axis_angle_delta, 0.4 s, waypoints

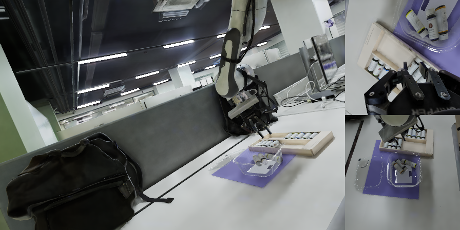R 553 -142 90, -28 -12 -95, 84 45 -30, 29. Camera 70 572 362, 85 -52 -5, -50 -79 -37

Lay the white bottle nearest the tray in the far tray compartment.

position: -5.1 11.1 -0.9; rotation: 0.02 -0.08 1.00 37.1; gripper: 2.8
